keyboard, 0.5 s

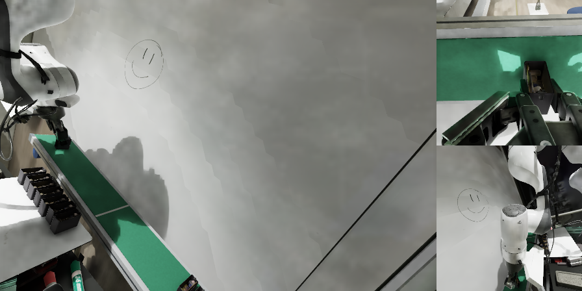R -486 429 683, 21 91 35, -85 0 52, 27. Camera 511, 12 23 97, 89 -45 0

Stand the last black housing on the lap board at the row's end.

> d41 r25 s27 k11 q10 l9 x27
